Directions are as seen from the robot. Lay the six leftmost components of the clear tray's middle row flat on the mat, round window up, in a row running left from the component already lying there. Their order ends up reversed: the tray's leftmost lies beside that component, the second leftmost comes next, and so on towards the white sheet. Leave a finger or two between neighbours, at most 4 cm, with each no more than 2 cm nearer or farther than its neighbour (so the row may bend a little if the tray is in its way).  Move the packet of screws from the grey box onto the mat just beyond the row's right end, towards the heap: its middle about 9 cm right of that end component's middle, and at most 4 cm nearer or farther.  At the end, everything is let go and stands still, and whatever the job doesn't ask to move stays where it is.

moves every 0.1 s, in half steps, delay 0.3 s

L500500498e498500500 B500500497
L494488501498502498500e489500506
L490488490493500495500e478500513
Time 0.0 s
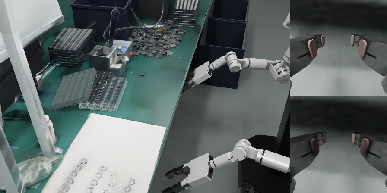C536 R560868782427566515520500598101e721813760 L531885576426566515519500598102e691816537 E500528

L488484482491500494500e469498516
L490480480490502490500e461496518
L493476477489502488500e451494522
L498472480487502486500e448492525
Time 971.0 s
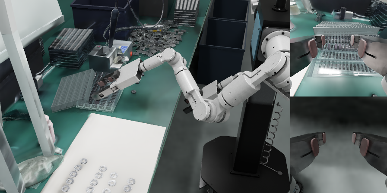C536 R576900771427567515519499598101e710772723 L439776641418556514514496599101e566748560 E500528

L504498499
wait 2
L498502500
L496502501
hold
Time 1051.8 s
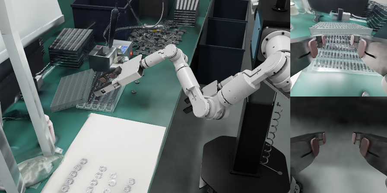C536 R576900771427567515520499598101e710772723 L441773646419556514514495599101e566747565 E500528

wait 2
L500500502
L498502502
L496504503
L498504500
L500504500
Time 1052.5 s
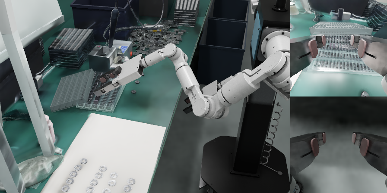C536 R576900771427567515520499598101e710772723 L441774646419557514514496599101e565746565 E500528

L500504500
L500504500
L500504500
L500506500
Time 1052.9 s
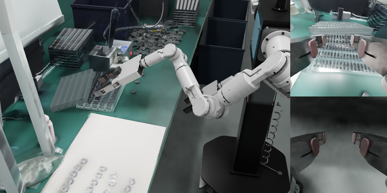C536 R576900771427567515520499598101e710772723 L440774647419557514514496599101e565746565 E500528

L500506500
L500506500
hold
L500504500
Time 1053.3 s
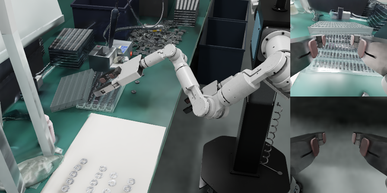C536 R576900771427567515520499598101e710772723 L440775647419557514514495599101e566747565 E500528

L500504500
hold
hold
hold
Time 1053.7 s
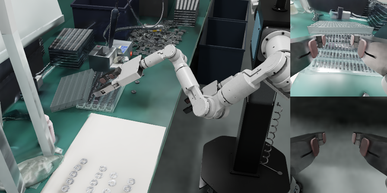C536 R576900771427567515520499598101e710772723 L440775647419556514514496599101e566747565 E500528

hold
L497502496
L495504495
L497504496
L498502498
L496502501
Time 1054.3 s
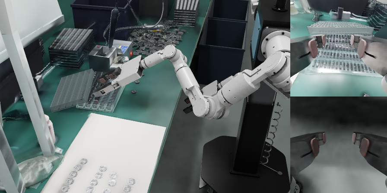C536 R576900771427567515520499598101e710772723 L440775647418556514514496599101e566747565 E500528

L496500501
L498502500
L496502501
hold
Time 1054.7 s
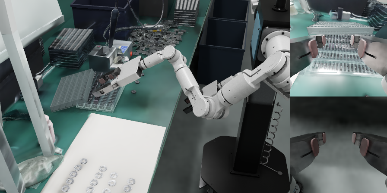C536 R576900771427567515520499598101e710772723 L439775647418556514515496599101e566747565 E500528

L498502500
L496502501
L496502501
hold
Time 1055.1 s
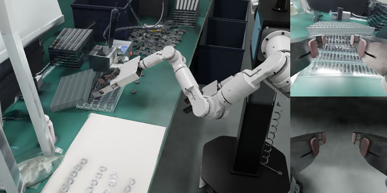C536 R576900771427567515520499598101e710772723 L438776647418556514515496599101e565747565 E500528

hold
L502500500
L504498499
hold
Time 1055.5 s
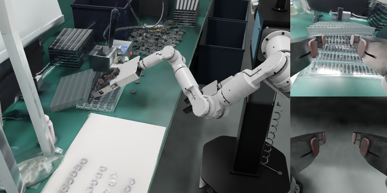C536 R576900771427567515519499598101e710772723 L438776647418556514515496599101e565746565 E500528

hold
L498502500
L498504498
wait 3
L500498500
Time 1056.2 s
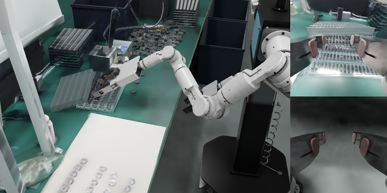C536 R576900771427567515519499598101e710772723 L438776647418556514515496599101e566746565 E500528

L502498500
hold
hold
L498500500
L498502500
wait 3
L500500500
L502498500
hold
hold
L498500500
L496502501
hold
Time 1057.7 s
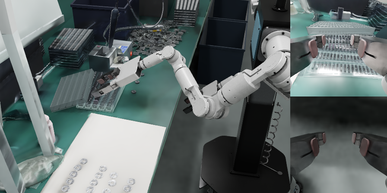C536 R576900771427567515519499598101e710772723 L438776647418556514514496599101e566746565 E500528

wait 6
L500500500
L502500500
L498494500
L494490501
L494486501
L492484502
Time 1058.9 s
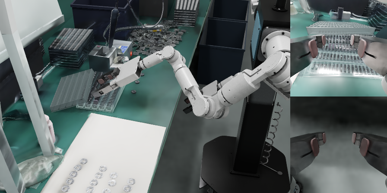C536 R576900771427567515519499598101e710772723 L438776647419556514514496599101e565746565 E500528

L494484501
L496484501
L500490500
L504494499e493494493
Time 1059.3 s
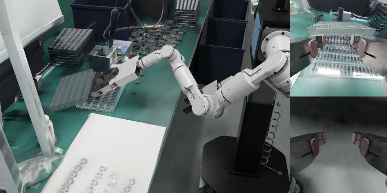C536 R576900771427567515519499598101e710772723 L437774647419557514514495599101e564745565 E500528

L506496499e495496493
L504494499
L504496501
L506498499
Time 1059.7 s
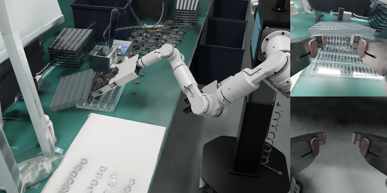C536 R576900771427567515519499598101e710772723 L437774646419557514513496599101e564744565 E500528

L506498499
L502496500
L502498500
L504500499
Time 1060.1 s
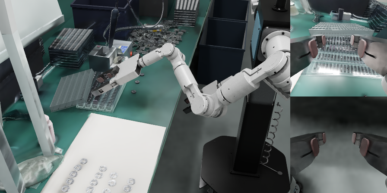C536 R576900771427567515519499598101e710772723 L438773646419557514514495599101e564744565 E500528

L506500499
L506500499
L504500499
L504500499
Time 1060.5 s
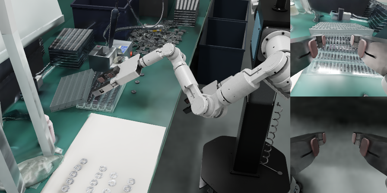C536 R576900771427567515519499598101e710772723 L439773646419557514514495599101e564745565 E500528

hold
hold
hold
hold
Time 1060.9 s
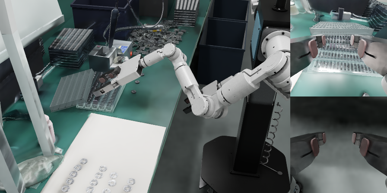C536 R576900771427567515519499598101e710772723 L440773646419557514514496599101e564745564 E500528

L500500502
L500502502
L498504502
L500506502
L500506500
L500506500
hold
L500504500
L500504500
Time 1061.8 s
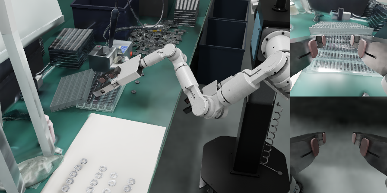C536 R576900771427567515519499598101e710772723 L440774646419557514514495599101e565745564 E500528

L500506502
L500504500
L500502500
L500504502
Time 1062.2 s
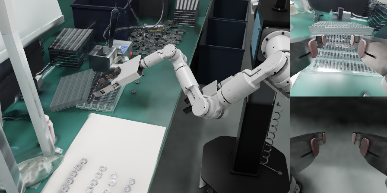C536 R576900771427567515519499598101e710772723 L440775647419557514514495599101e565746564 E500528

hold
hold
hold
hold
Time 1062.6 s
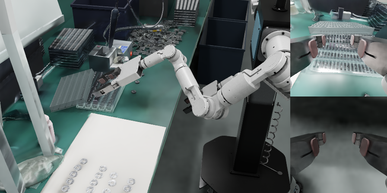C536 R576900771427567515519499598101e710772723 L439775646418556514514496599101e565746564 E500528

L500504498499500496500
L498506498499500494500
L494502501501500494500
L494500501501500494500
L496500499499498494500
L496500501498498492500
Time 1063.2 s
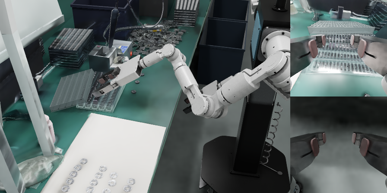C536 R576900771427567515519499598101e710772723 L439775647420559514515496599101e564744565 E500528

L496500503500500492500
L496500501501500494500
L496500501e485478495
L496500501e486482492
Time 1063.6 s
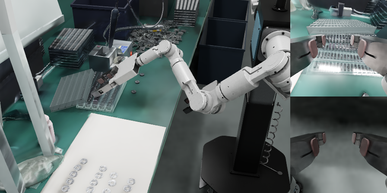C536 R576900771427567515519499598101e710772723 L438775647423563513514496599101e561740567 E500528

L496502499
L496504501
hold
hold
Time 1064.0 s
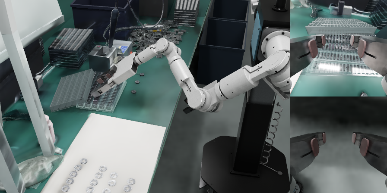C536 R576900771427567515519499598101e710772723 L437775647424564514514495599101e560737567 E500528

L504500499
L504498499
hold
hold
L500502500
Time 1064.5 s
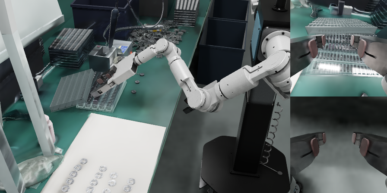C536 R576900771427567515519499598101e710772723 L437776647424564513514495599101e560737567 E500528

L498504500
hold
hold
L502500500
L504498499
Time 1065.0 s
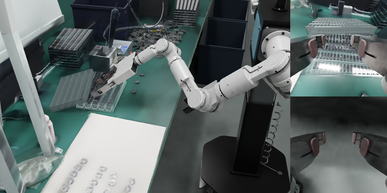C536 R576900771427567515519499598101e710772723 L437776647424564513514496599101e560737567 E500528

hold
hold
L498502500
L496504501
hold
